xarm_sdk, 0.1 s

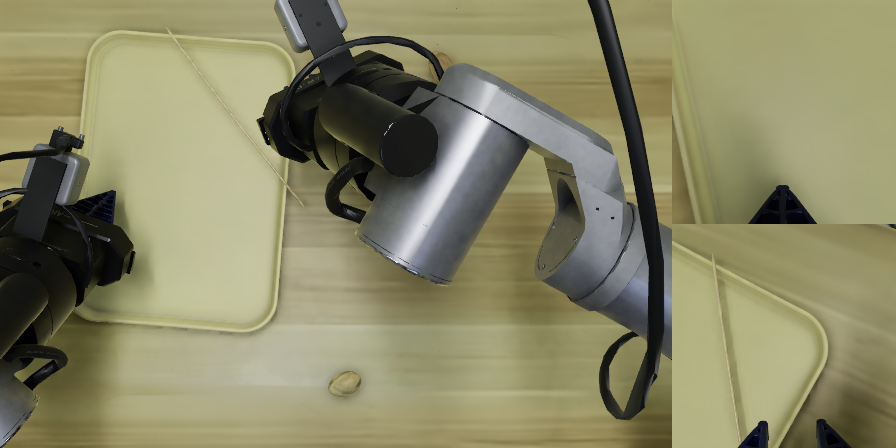R 477 26 131, 44 38 -81, 46 -87 -16, 24. L 386 222 43, 58 -21 -79, -34 -94 0, 0. Camera 300 -3 849, 7 0 -100, 0 -100 0
right.set_servo_cartesian([477.0, 25.9, 130.8, -168.7, -34.1, 21.6])
right.set_gripper_position(197)
left.set_servo_cartesian([385.7, 222.5, 43.4, 179.7, -37.8, -19.5])
left.set_gripper_position(0)

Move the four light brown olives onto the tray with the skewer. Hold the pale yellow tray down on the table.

right.set_servo_cartesian([482.5, 54.5, 109.7, -169.2, -36.9, 24.3])
left.set_servo_cartesian([387.5, 222.2, 44.8, 179.8, -38.1, -19.7])
